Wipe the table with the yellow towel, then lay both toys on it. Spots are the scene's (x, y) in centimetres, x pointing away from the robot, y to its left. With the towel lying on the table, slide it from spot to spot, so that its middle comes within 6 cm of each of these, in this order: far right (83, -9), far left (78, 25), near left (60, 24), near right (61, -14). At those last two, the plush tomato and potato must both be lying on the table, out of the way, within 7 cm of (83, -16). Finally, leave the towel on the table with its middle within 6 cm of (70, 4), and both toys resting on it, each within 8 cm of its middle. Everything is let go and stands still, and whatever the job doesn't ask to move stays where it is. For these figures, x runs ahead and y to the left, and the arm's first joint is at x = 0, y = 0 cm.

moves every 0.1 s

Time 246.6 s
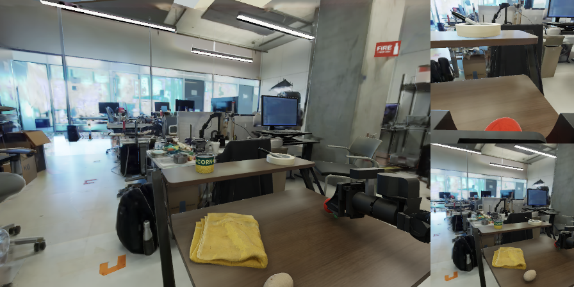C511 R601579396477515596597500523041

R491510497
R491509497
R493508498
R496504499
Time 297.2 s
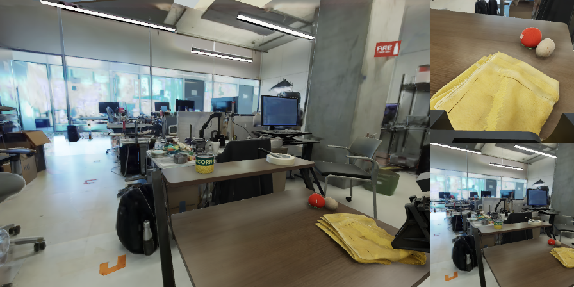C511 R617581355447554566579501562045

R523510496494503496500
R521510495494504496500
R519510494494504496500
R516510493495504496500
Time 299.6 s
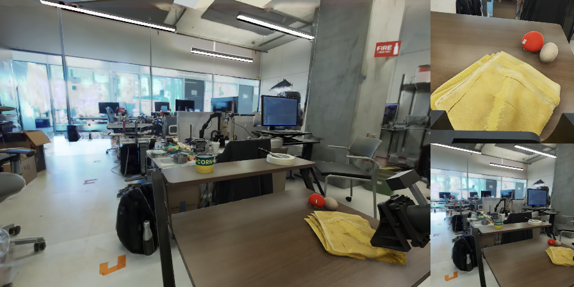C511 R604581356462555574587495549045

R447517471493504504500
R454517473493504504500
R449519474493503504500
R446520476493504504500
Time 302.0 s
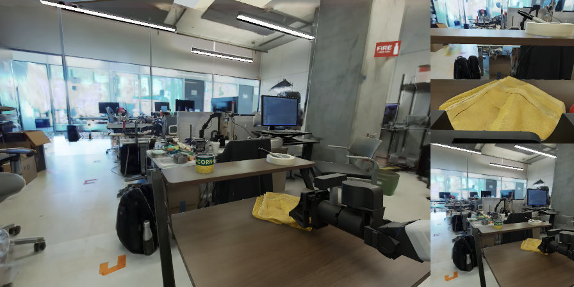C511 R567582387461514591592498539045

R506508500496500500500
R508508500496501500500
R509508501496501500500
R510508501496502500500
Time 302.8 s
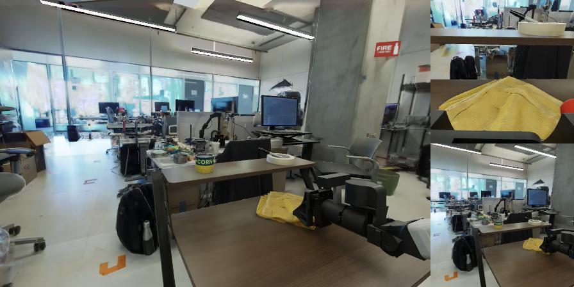C511 R571582389463514592593498537045

R505507499496502501500
R504507499496501501500
R504507499496501501500
R503507498496501501500
R503506498496501500500
R503507498496501500500
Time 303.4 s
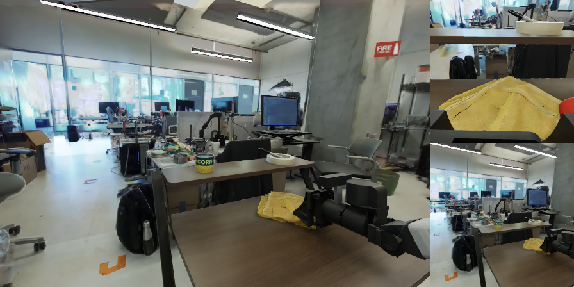C511 R572582389464514592593499537045

R502506498497501500500
R502506498497501500500
R502506499497501500500
R502506499
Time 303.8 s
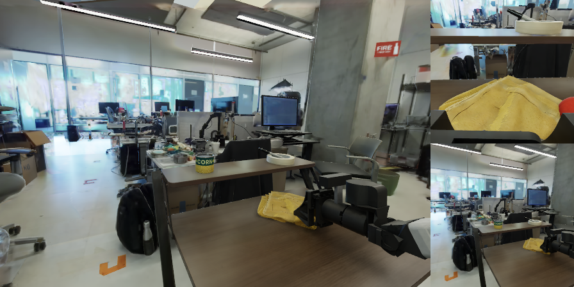C511 R572582389464514592593500537045

R502505499
R503505499497496499500
R504505499497491499500
R505505499498488499500
R507505499498486499500
R507506499498489498500
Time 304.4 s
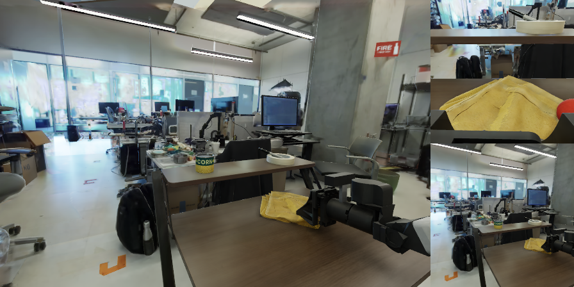C511 R574582390458514590591501542045

R505506498498491498500
R503506498498493497500
R499506497498499497500
R498506498499504497500
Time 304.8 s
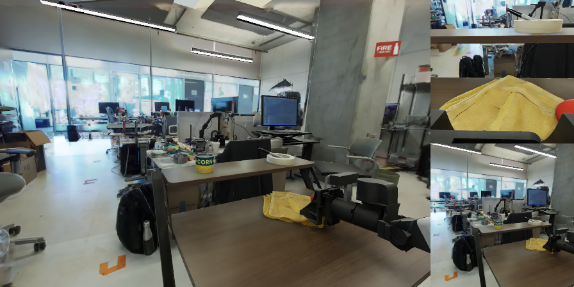C511 R577582391455514588589502545045

R498505498499509497500
R498505498499513497500
R497504497498515498500
R497504496499516498500
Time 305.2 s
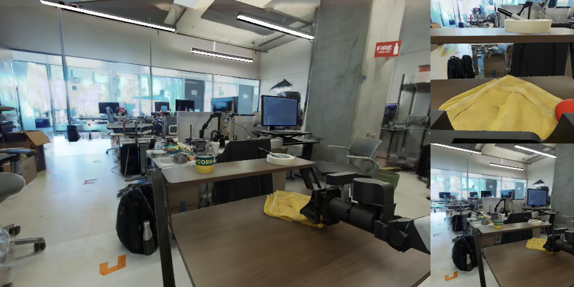C511 R578582391466515593594501534045

R496505495499516499500
R496506494499516499500
R495505494499511499500
R494505495499507499500
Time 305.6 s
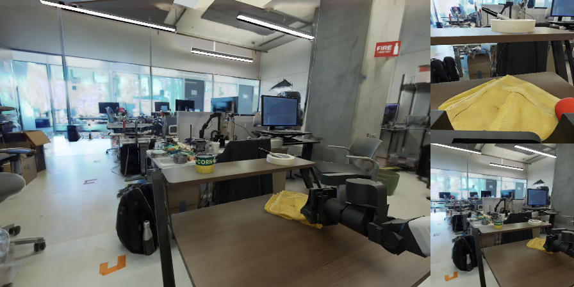C511 R579582391480515597598500520045

R493505495499503500500
R492506495
R491506495
R490505495
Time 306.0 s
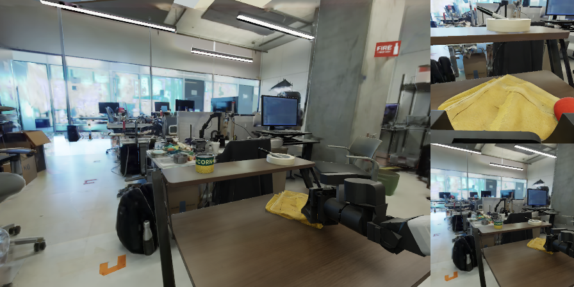C511 R579582391483516597599500517045

R490505495
R493505496
R494505497
R494505497
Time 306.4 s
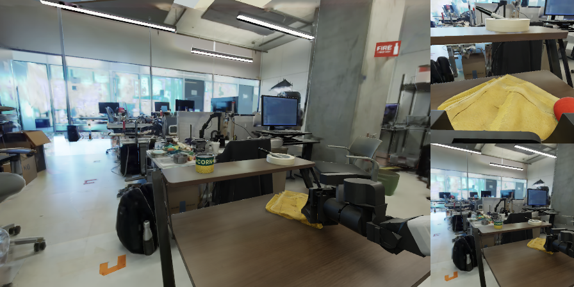C511 R579582391484516597599499516045

R494505497
R494504497
R495504498
R495504498
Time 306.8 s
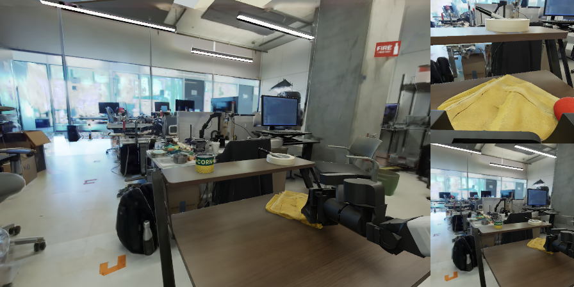C511 R579582391484516598599500516045

R495504498
R495504497
R495504497
R495504497
R496502496499501500500
R497501494499505500500
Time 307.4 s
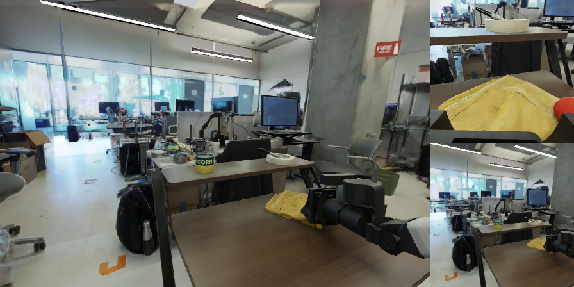C511 R579582391484515598599500516045

R498501493499508500500
R498500493498510499500
R499500492496510499500
R501499492496511499500
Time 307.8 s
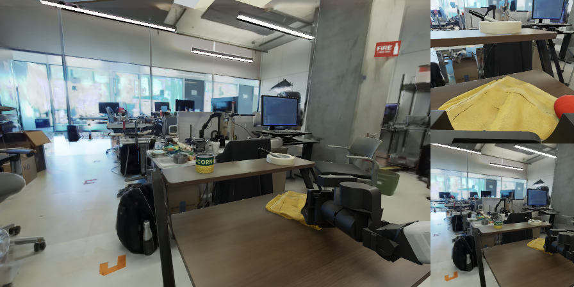C511 R579582389494513599600500506045

R502499491496511499500
R503499491496512499500
R504501492496510498500
R505503492495509498500
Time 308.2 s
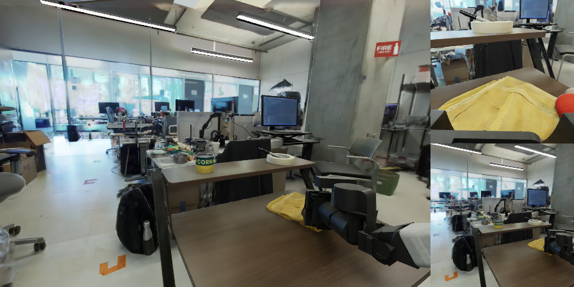C511 R578582387504513599600501496045

R506505492495508498500
R506505494495506498500
R506505495495504498500
R506505496495503498500
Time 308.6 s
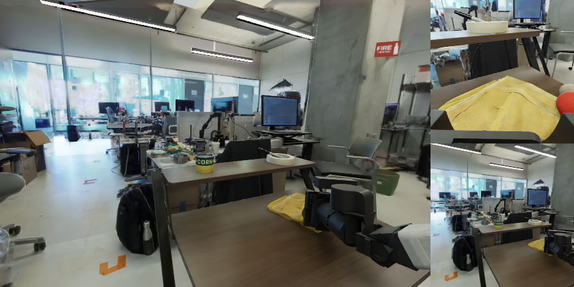C511 R578582386508513599600502492045

R506504497495502497500
R506504497495502497500
R505504497495502497500
R505504498495502497500
R505504498495502497500
R505504498495501497500
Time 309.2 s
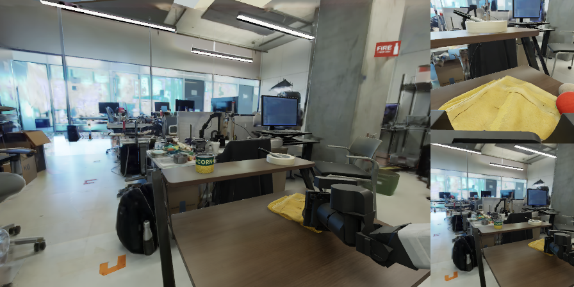C511 R579582386508513599600502491045

R503508501495495497500
R500513505495488497500
R501512509495482497500
R498511511496475497500
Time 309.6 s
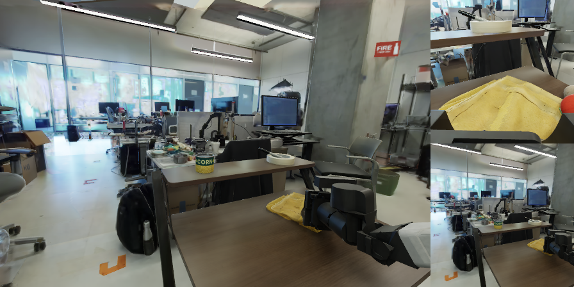C511 R578582387502513599600502498045

R501511512497473496500
R505510512497472496500
R512508511498478496500
R519506510498486496500
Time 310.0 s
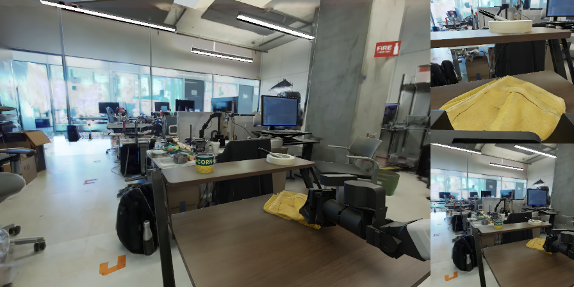C511 R578582391480514597598503520045

R524506509498492496500
R527505509498497496500
R529505509498499496500
R529505508498501496500
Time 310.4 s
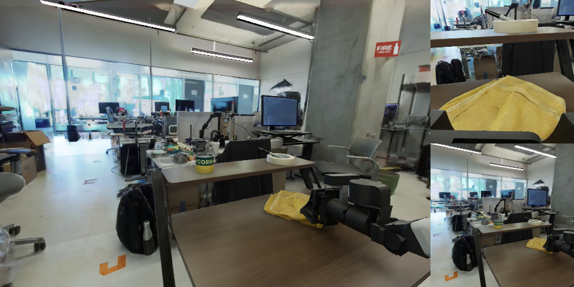C511 R578582391474514596597503526045

R531505509498502496500
R533505510498503495500
R535504510498503495500
R537504511498504495500
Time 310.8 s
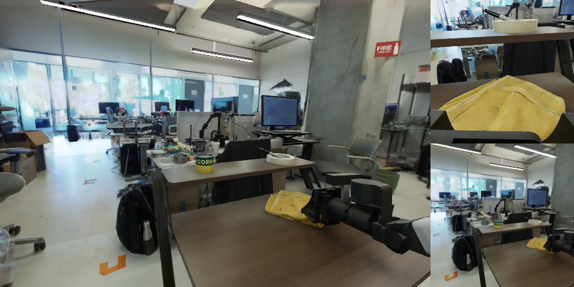C511 R580582392473514595596504527045

R538504511498504496500
R536504510499505496500
R533504509499504496500
R530504508499504495500
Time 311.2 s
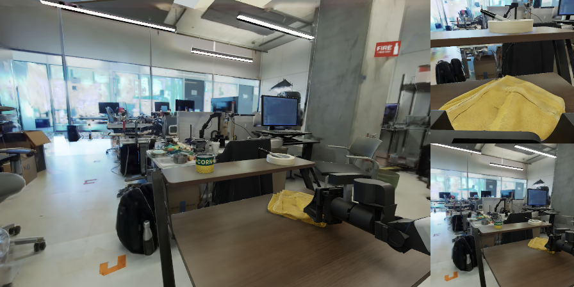C511 R582582393473514595596504527045

R529504508498504495500
R528504507499504496500
R528504507499504496500
R526504507499504496500
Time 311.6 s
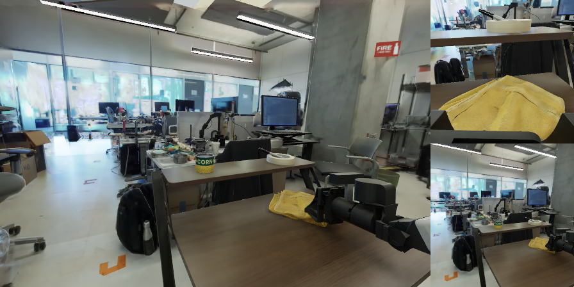C511 R583582393473515595596503526045

R524504506499504496500
R522504505499503496500
R521503505499503497500
R520504504498503497500
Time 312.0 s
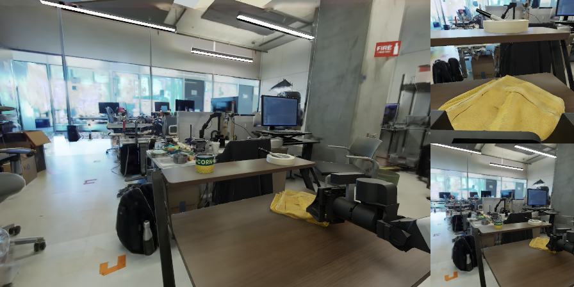C511 R585582394474514596597502526045

R517504504498503497500
R515504503498502497500
R514504503498502497500
R513504502498502497500
R513504502498502497500
R516503503498506498500
R519502503498510498500
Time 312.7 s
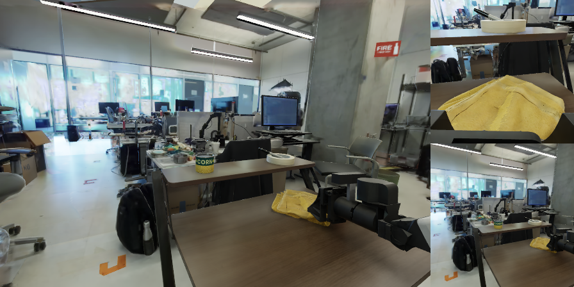C511 R586582394475515596597502525045

R520501502498513498500
R521501501498516498500
R519501499498518498500
R515501497497518498500
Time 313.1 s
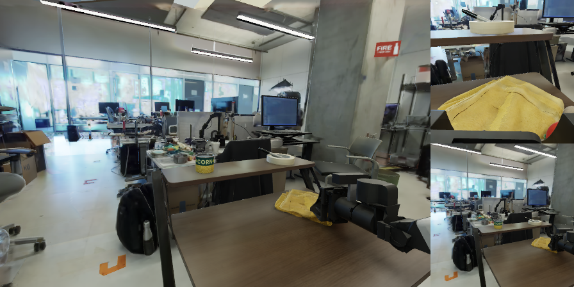C511 R589582394485514598599501515045

R513501495497519499500
R512500494497519499500
R512500493497518499500
R511499492496518499500
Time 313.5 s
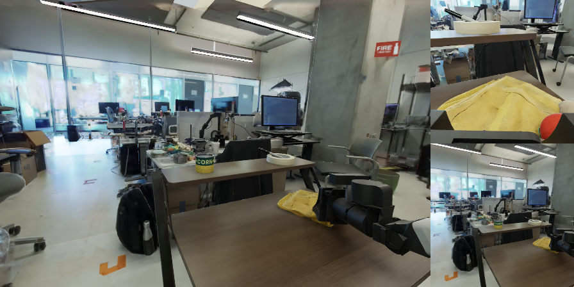C511 R591582393499513599600500501045

R510502491496515500500
R509503491495513500500
R507505490495511499500
R506505492495508499500
